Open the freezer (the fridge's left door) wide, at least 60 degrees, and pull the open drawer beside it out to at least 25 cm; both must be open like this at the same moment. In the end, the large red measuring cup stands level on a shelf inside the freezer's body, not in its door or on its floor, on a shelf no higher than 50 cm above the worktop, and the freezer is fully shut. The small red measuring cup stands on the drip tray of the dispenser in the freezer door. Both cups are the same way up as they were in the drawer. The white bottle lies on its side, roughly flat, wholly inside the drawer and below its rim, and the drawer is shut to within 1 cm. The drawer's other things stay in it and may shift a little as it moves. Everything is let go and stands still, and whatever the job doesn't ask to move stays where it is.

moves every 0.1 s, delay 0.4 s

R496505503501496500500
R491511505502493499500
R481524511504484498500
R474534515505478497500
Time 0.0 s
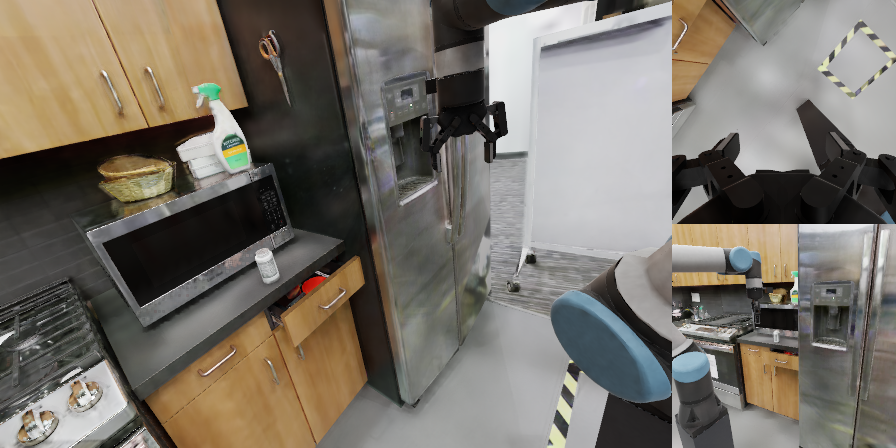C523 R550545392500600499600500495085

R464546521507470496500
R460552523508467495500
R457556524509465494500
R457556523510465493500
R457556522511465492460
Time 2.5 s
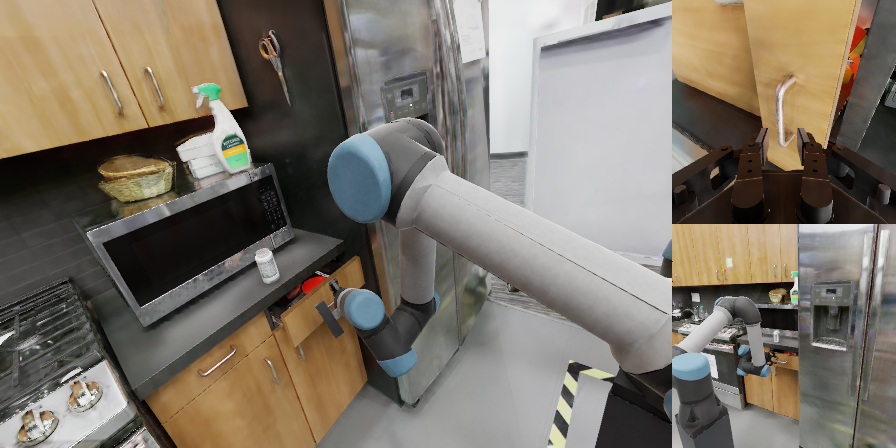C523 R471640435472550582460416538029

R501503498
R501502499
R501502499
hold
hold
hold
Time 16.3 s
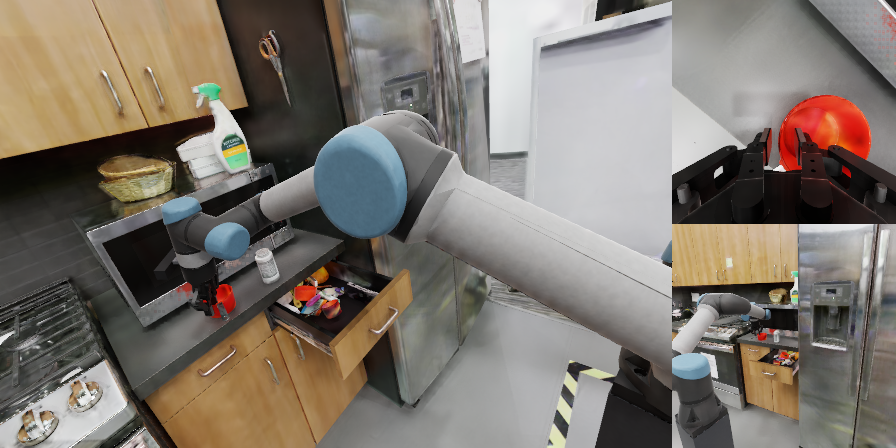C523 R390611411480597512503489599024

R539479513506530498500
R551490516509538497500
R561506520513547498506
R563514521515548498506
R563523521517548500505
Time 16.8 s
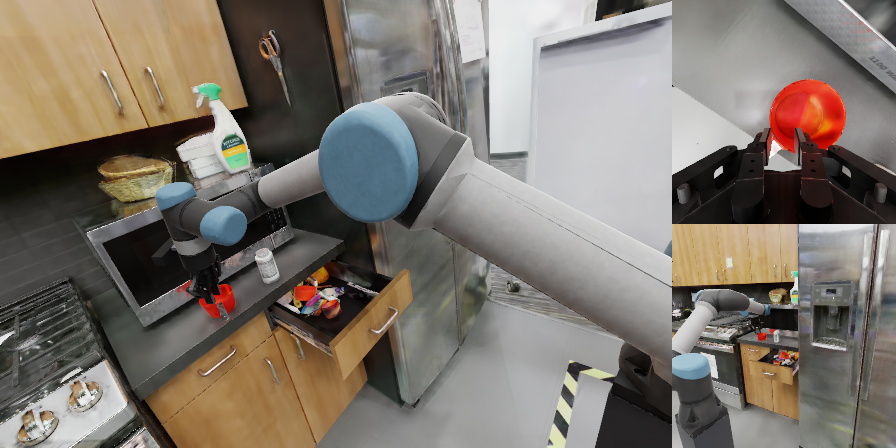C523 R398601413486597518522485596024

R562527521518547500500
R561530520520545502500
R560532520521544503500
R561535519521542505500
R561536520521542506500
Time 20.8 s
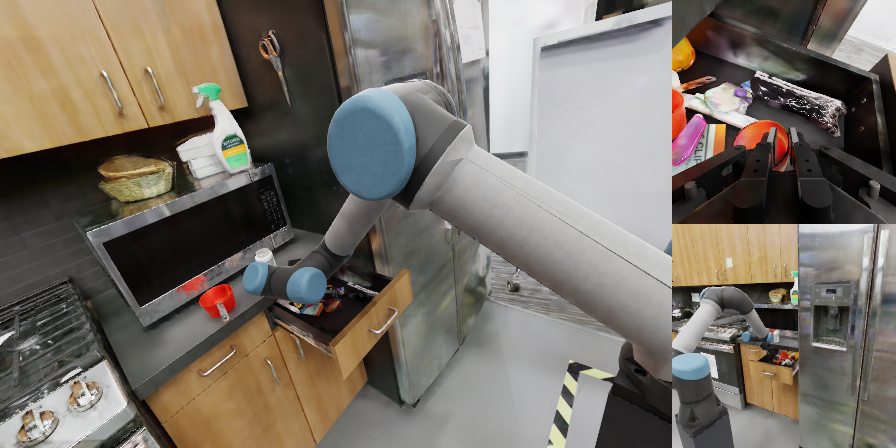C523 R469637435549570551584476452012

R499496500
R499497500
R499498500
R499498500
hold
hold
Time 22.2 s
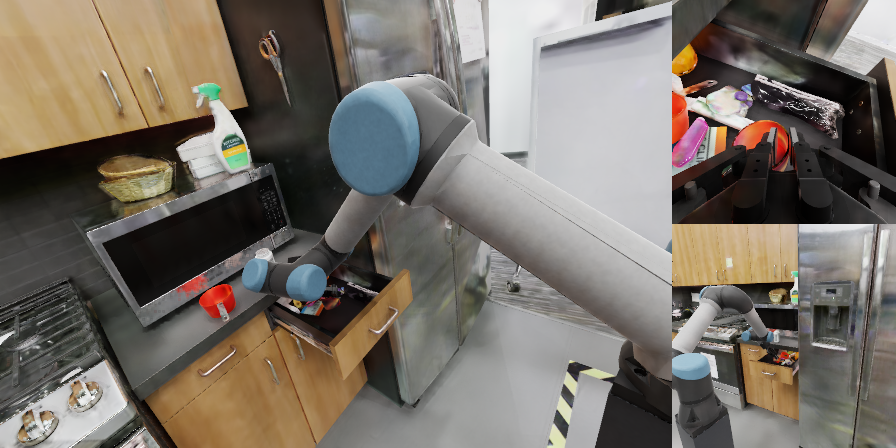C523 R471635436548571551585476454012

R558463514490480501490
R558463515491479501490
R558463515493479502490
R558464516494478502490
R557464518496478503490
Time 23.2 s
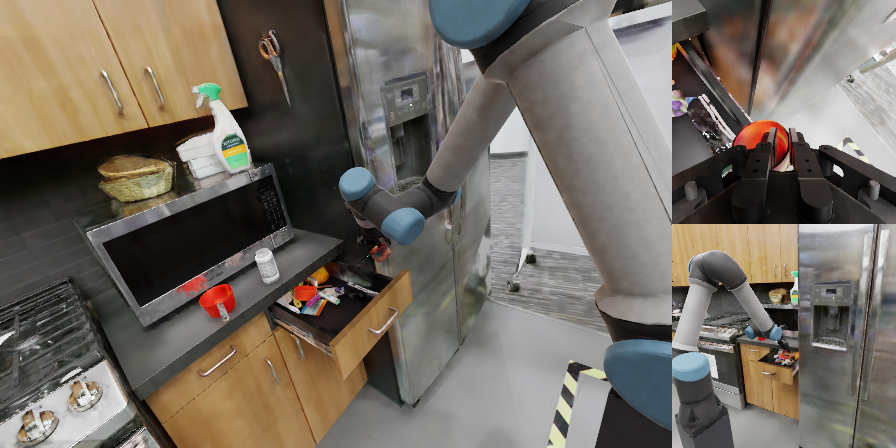C523 R517604448513584552595475517012

R548466538506480504490
R546467539507480504490
R542468544509481505490
R539469548510482506490
R531474548511484506490
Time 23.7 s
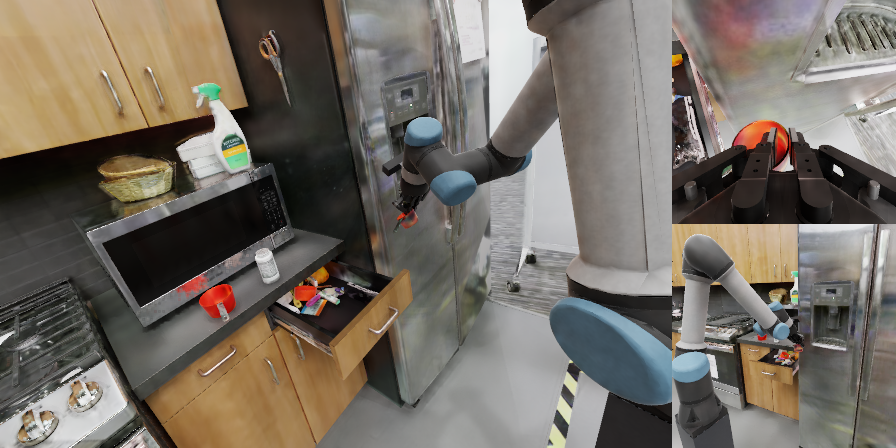C523 R540587462489582556586479547012

R525480545510486505490
R516489533507490504490
R512493525505494503490
R505499512502498502490
R503501506
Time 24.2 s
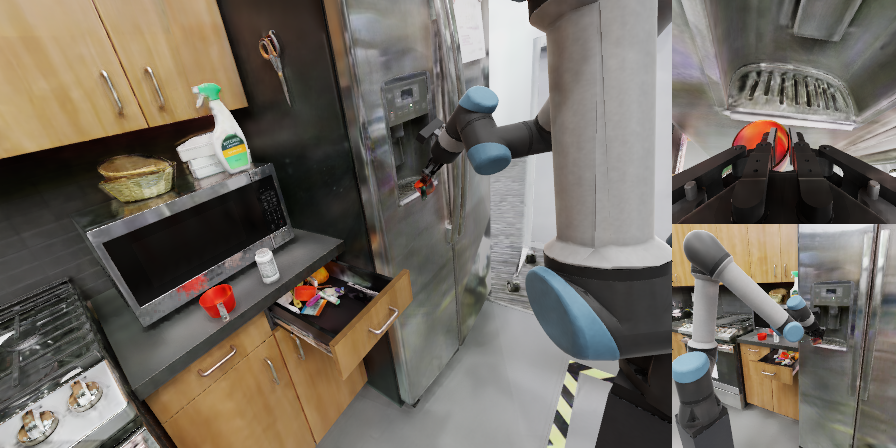C523 R556573482466571562572477566011

R502503501
R502503501
R502503501
R501502501
hold
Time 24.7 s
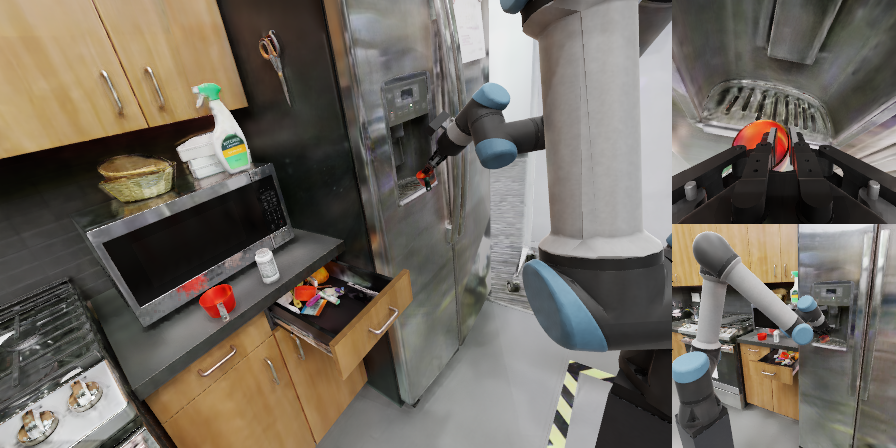C523 R558571488461567563569476568011

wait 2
R498501503
R496501506
R491502514
R487502519
R484503524
R483503524
R484504523
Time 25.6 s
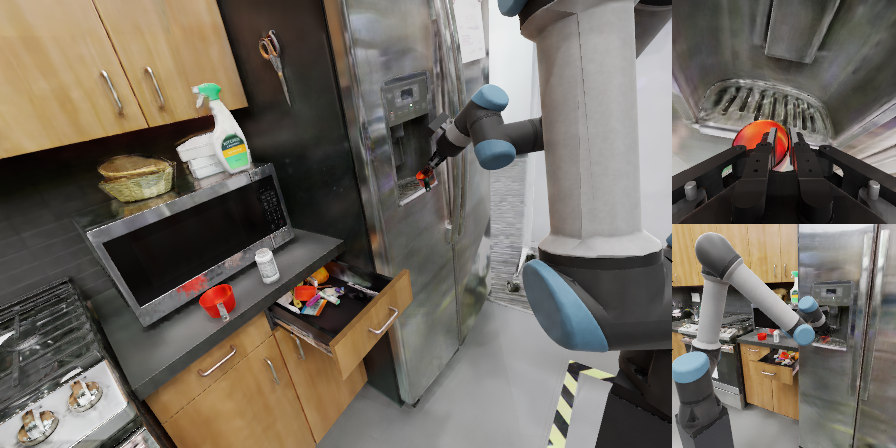C523 R558572491461567563569476568011

R485505520
R487506517
R489507514
R492507510
R494507507
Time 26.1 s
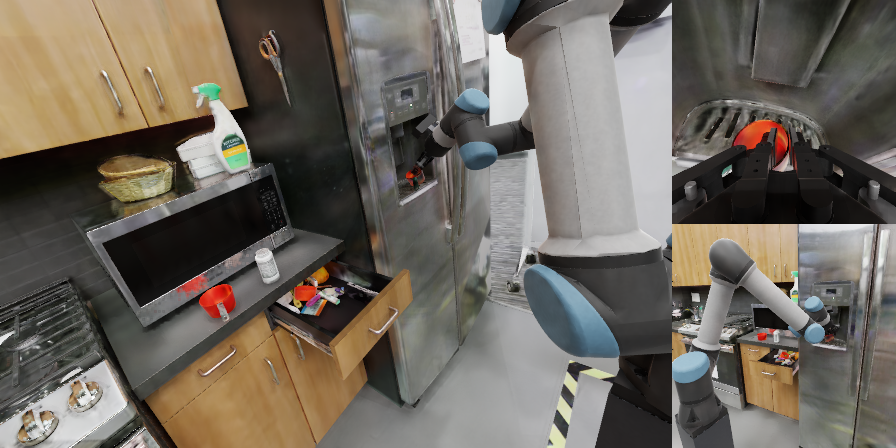C523 R551573502461567563569476568011

R495506504
R496505502
R498502501500499499516
R499500500500499499516
R499500500500500500516
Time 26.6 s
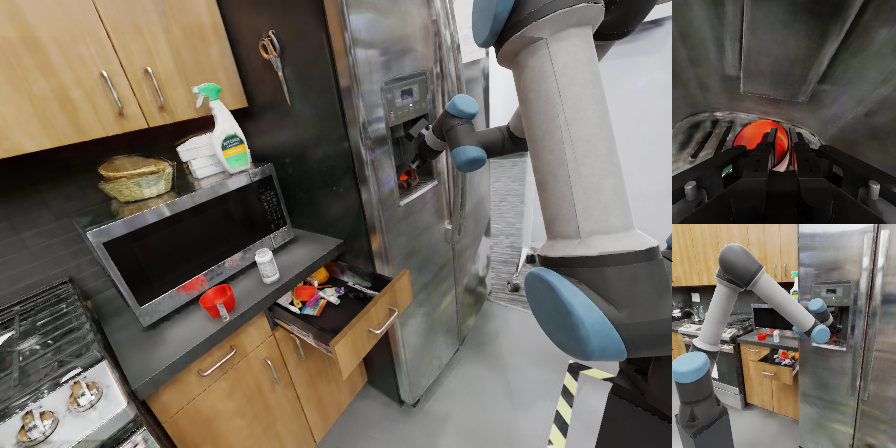C523 R548576506461567563569476568011

R499500499500500500506
hold
hold
hold
hold
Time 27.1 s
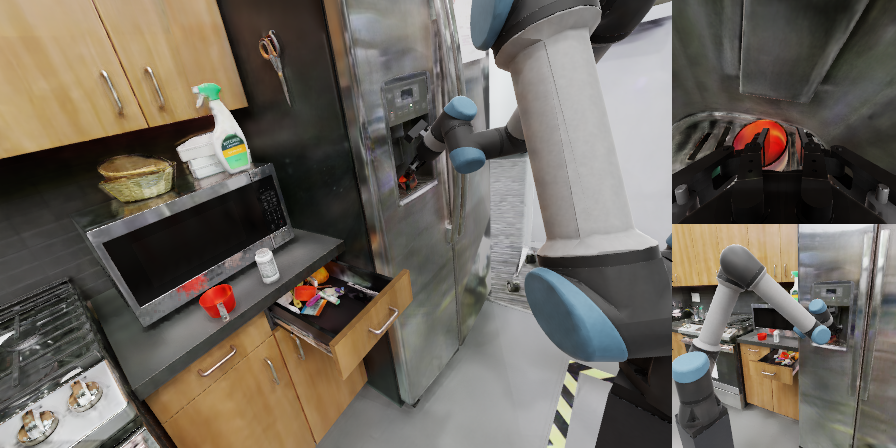C523 R548576507461567563569476568027

R500497498
R501494496
R504488492
R507484488
R516476485500505502500
R523471484500510503500
R535464485500518506520
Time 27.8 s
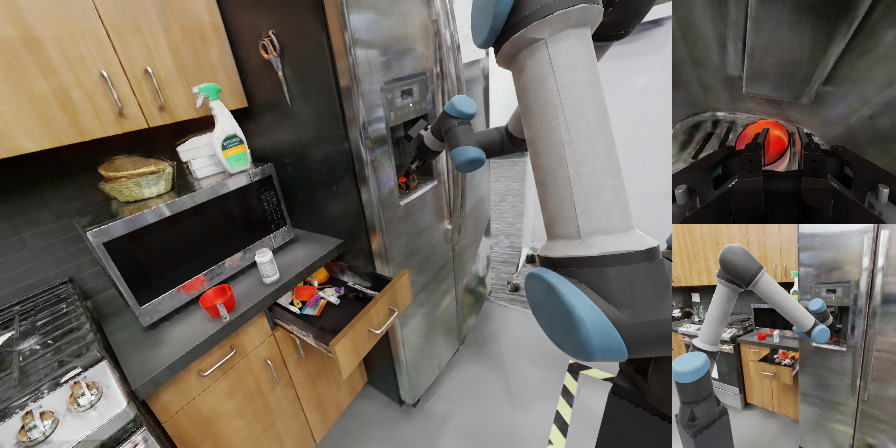C523 R548575505461567563568475569027

R542461486500523507520
R550457488500529509517
R553456489501531510500
R554455495502531511500
R553456500503530511500
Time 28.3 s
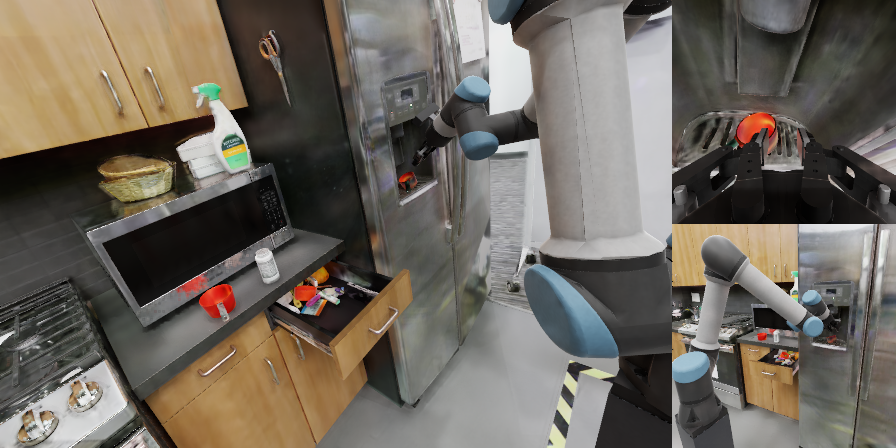C523 R559561498469565570582480554043

R545461512503525510500
R538466520504520508500
R525476528503512505500
R517485530502508503500
R508495528500503502500
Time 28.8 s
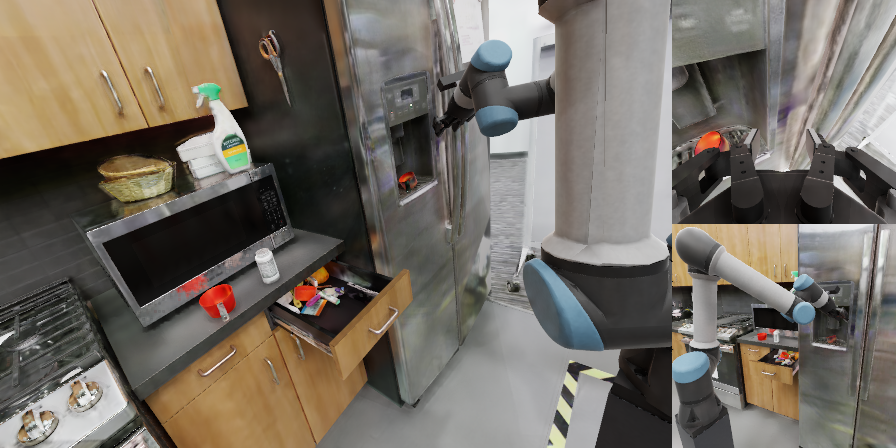C523 R580543496493560579599493514046

R504499524
R501501516
R501501511
R501501505
R500501503
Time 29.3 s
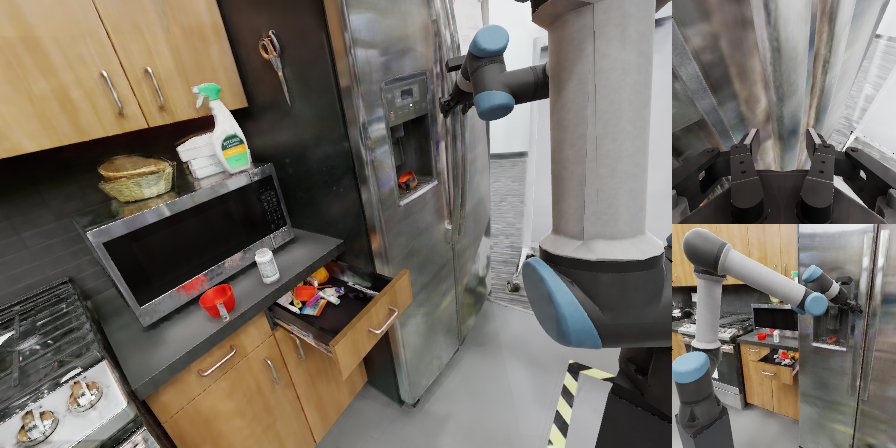C523 R589535508501558582600500498046

hold
hold
hold
hold
hold
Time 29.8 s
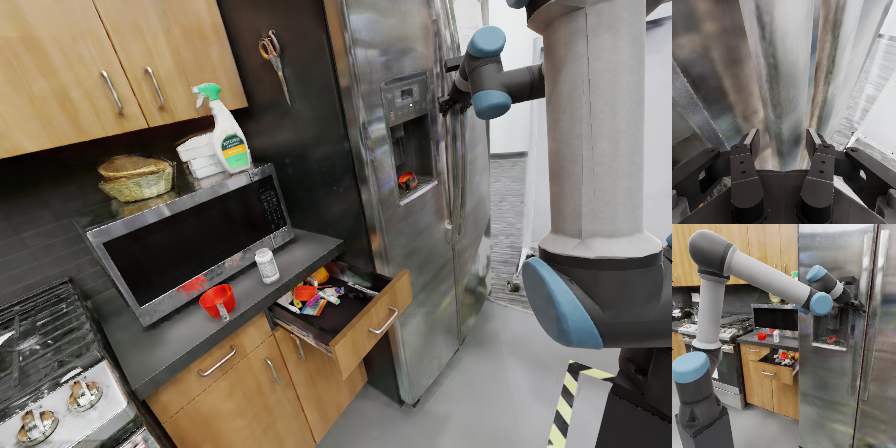C523 R590535511501558582600500498046

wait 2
R502500499500500500493
R504500499500500500493
R504500499500500500487
R502500499500500500493
R501500499500500500488
R501499499500500500494
R500499499500500500486
R500500499500500500487
R500499499500500500487
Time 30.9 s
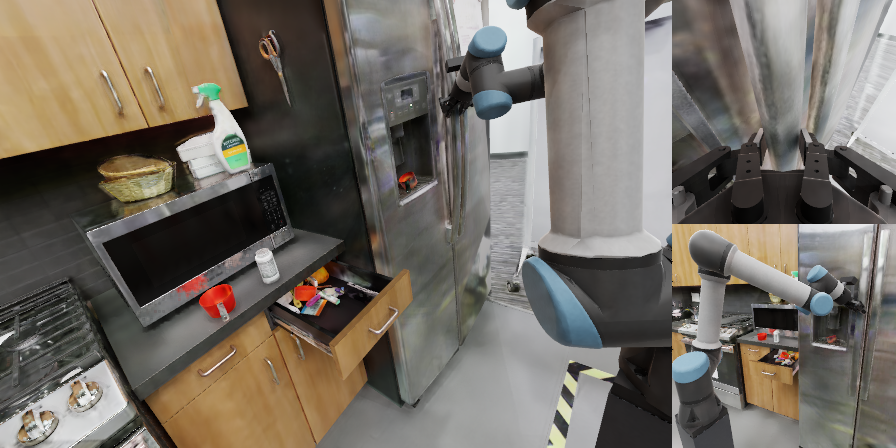C523 R591535511502558582600500498032

R500499499500500500487
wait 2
R501499498
R501499498500501500490
R502499496
R503499494501502500490
R504499492501503500490
R505499491500503500490
R505499490500503500490
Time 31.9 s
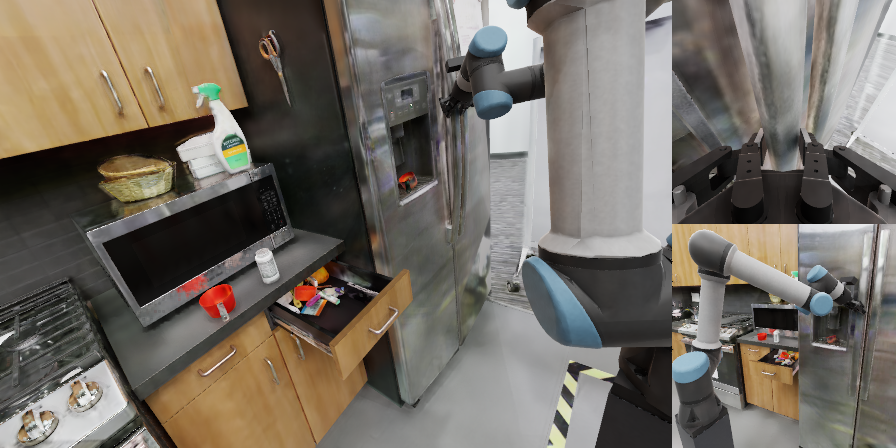C523 R591535511502558582600500498031

R506499489500503500490
R506499489500504500490
R506499489500504500490
R505499489500504500490
R505499488500504500490
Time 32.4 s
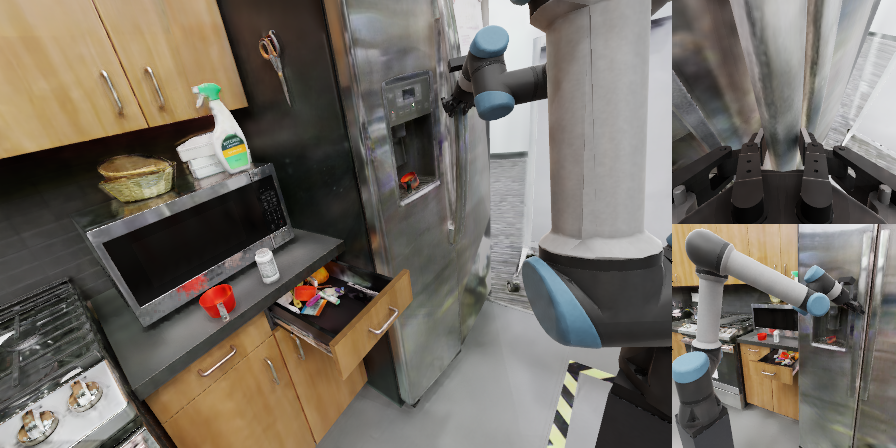C523 R593535507505557582600500494031

R505499488500504500490
R505499488500504500490
R505499488500504500490
R506499487500504500490
R506499484500505500490
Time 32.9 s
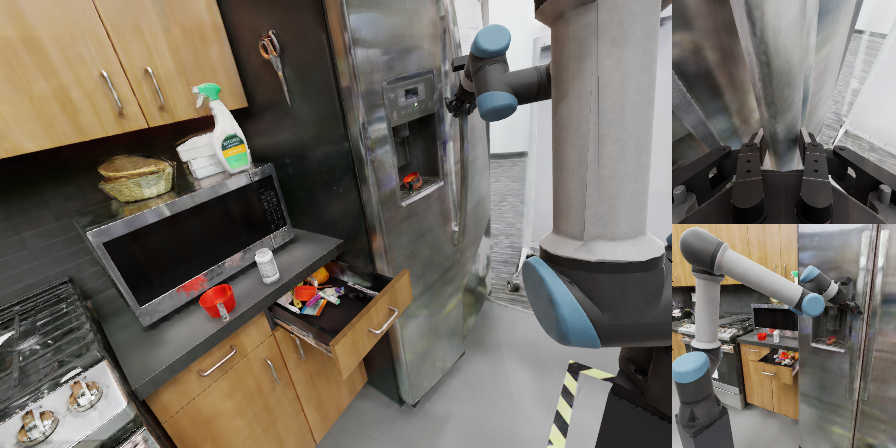C523 R595535503510558581599500488031

R507499482501505500490
R508499479501507500490
R507499477501507500490
R508499474500509500490
R508498472500509500490
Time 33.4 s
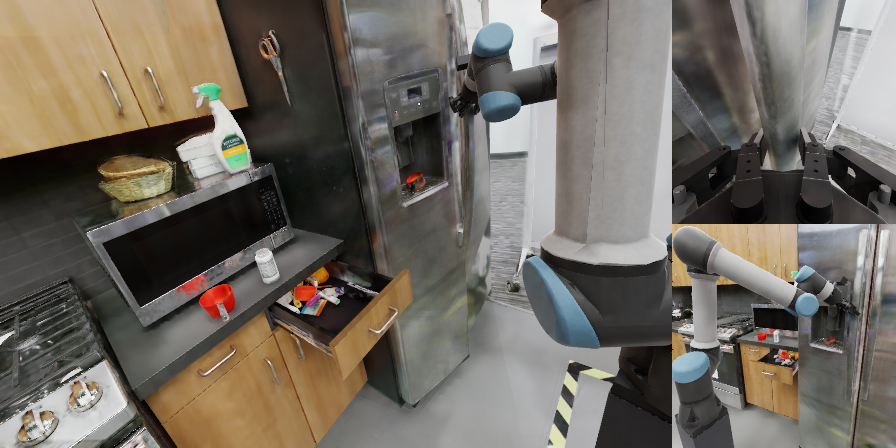C523 R597535496516558580598500481031

R507499470500509500490
R506499470501509500490
R505498470501509500490
R505498470500509500490
R504499469500509500490
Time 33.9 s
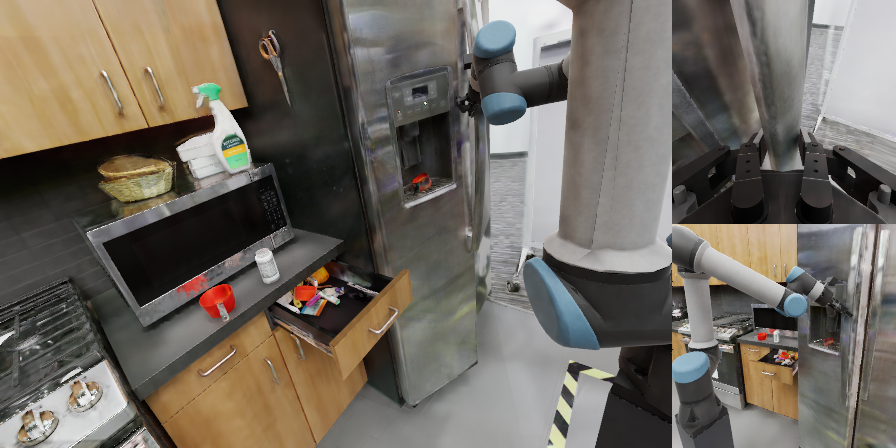C523 R601535485526558578595500468031

R503499469501509500490
R502498469501510500490
R501498469500510500490
R500499469500510500490
R499498469501509500490
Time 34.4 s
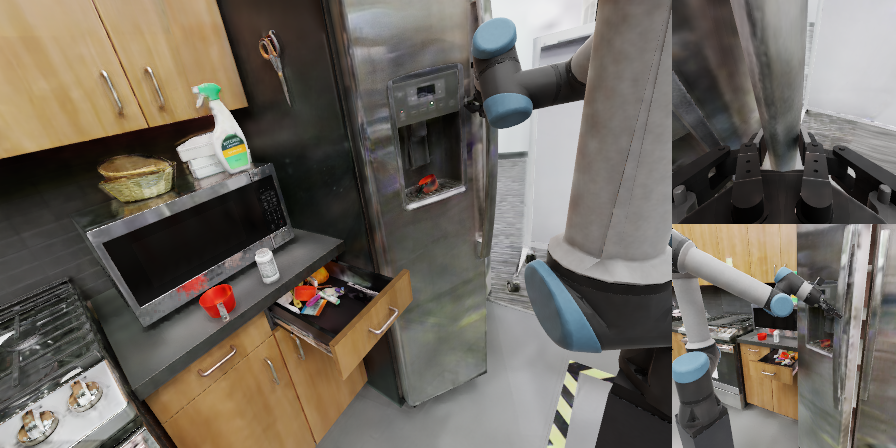C523 R603535471537557573589500455031

R498498469501509500490
R497499469501509500490
R496499470501509500490
R496498470501509500490
R495499470500509500490
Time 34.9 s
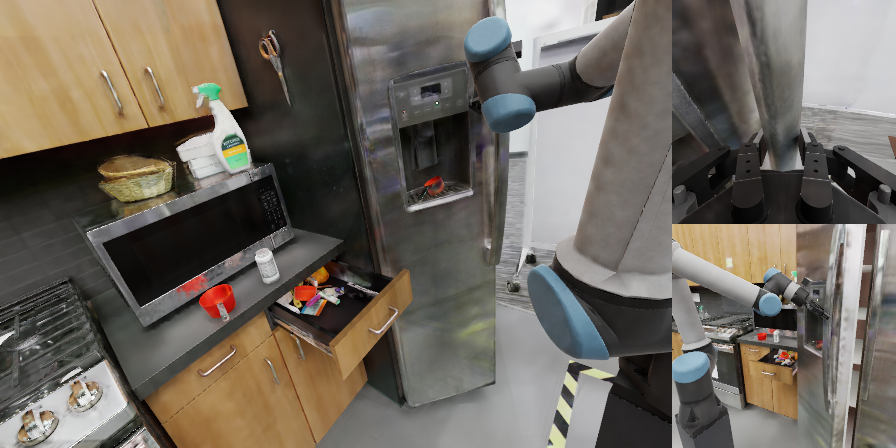C523 R603535457548557567582500442031

R494499469500509500490
R493499470500509500490
R492499470501509500490
R491499470501509499490
R490499470501509499490
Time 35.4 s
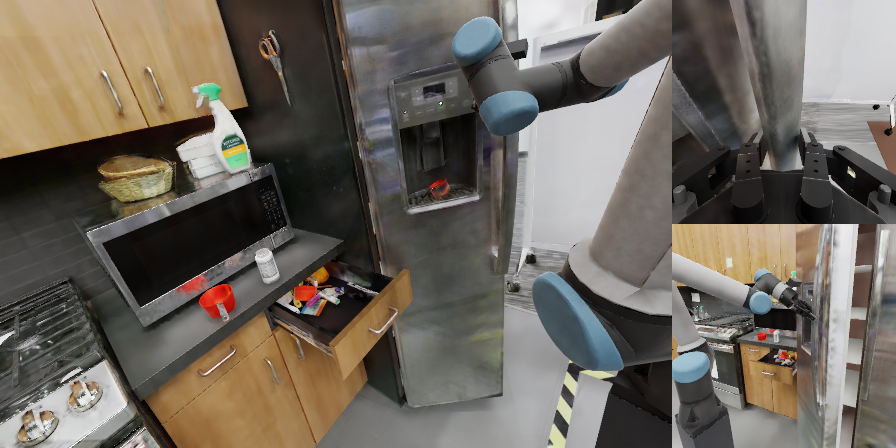C523 R601535443557557559572500431031

R489499471500509500490
R489499472500509500490
R488499472501509500490
R487498472501509500490
R486499473501509500490
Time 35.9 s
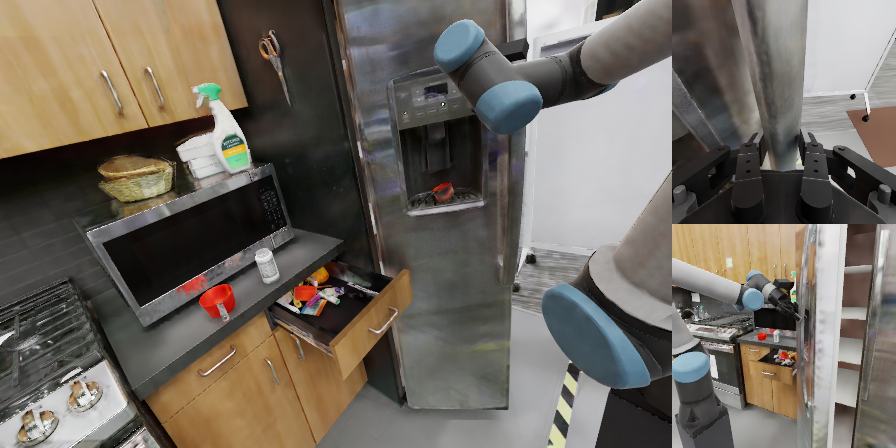C523 R597535431565556551562500422030

R486499474500509500490
R487498477501508500490
R488499480500507500490
R491499487501505500490
R494498492501503500490
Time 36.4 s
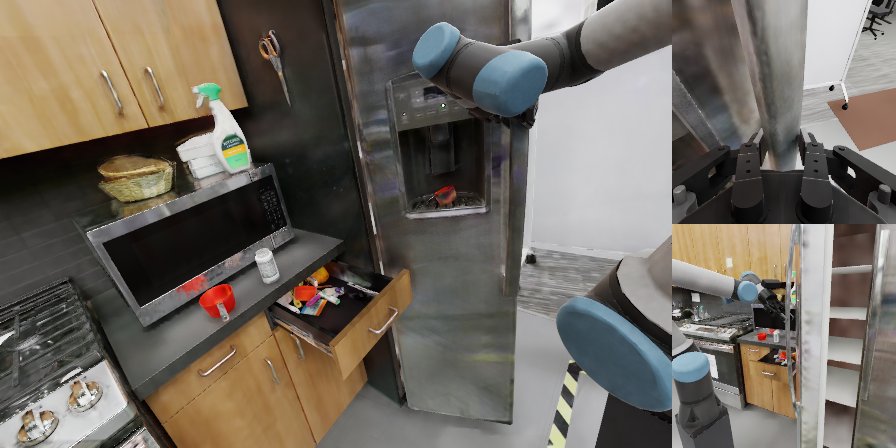C523 R590535417572556540549500413031

R497498497501501500516
R499498499500500500516
R500498500500500500516
R500498500500500500506
hold
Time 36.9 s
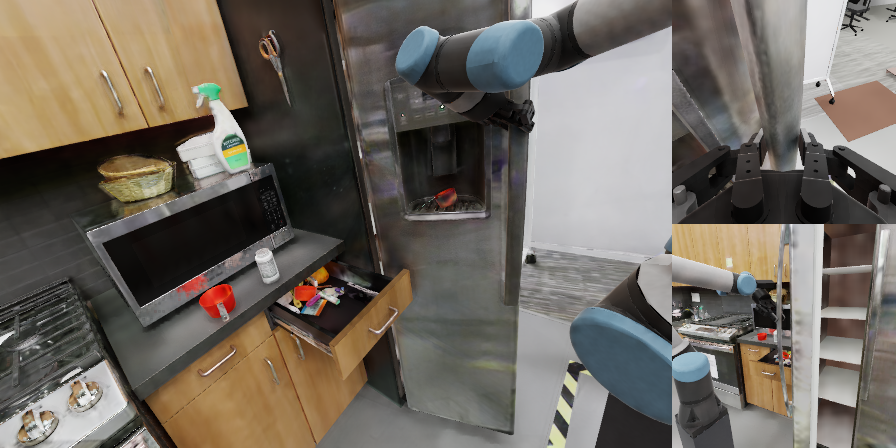C523 R587535411575556535542500409031

hold
hold
hold
hold
hold
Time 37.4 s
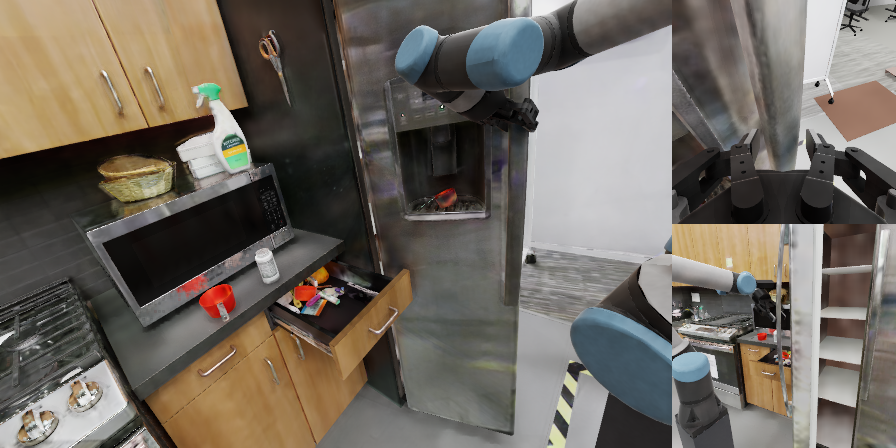C523 R587535411575556535542500409046

R496500499
R493500497
R483503495500498500500
R476505495500496501500
R462512498499491502500
R454517502498487503500
R443525509497480503500
R439529513497476504500
R437532516497474503500
